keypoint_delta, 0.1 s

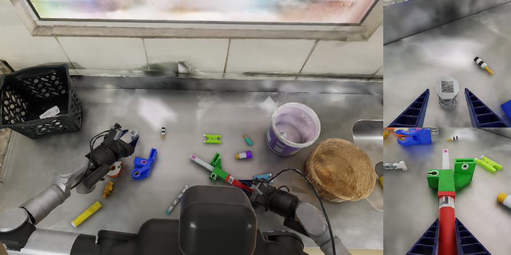R 201 1154 260, -77 43 48, 53 0 85, 24. L -227 1122 457, 47 46 75, 85 0 -53, 55. Camera 1181, 1 92 40, 100 -1 0

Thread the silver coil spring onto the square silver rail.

R500500500513500521488499480 L505509506504501497496501502
